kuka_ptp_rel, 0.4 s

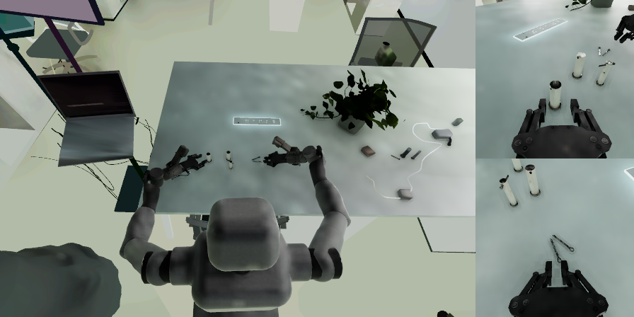R joints 50 32 -44 -48 18 10 62, 587 -165 42, 31 73 -60, 92 -39 0, 14. L joints -27 34 24 -66 -28 6 -47, 584 168 61, 60 -74 -30, -78 -63 1, 38. Camera -140 32 1151, 55 -4 -83, -3 -100 3

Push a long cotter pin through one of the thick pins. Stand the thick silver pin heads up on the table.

R: PTP_REL {A1 1.14, A2 -0.40, A3 -0.23, A4 3.11, A5 -0.22, A6 -1.99, A7 1.46}
R: GRIP(13.0)
L: PTP_REL {A1 -0.47, A2 -0.71, A3 0.40, A4 2.85, A5 0.44, A6 -2.05, A7 -0.76}
L: GRIP(38.4)
